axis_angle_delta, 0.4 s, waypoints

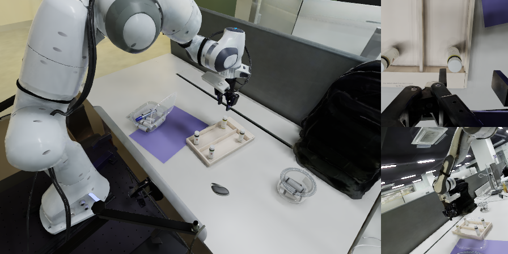R 665 -43 148, -1 -1 -100, 10 99 -1, 50. Camera 43 -510 753, 47 54 -70, 75 -66 0

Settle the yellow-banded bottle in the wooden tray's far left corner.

position: 0.8 -1.0 -3.5; rotation: 0.66 -0.64 -0.38 1.0; gripper: 5.0
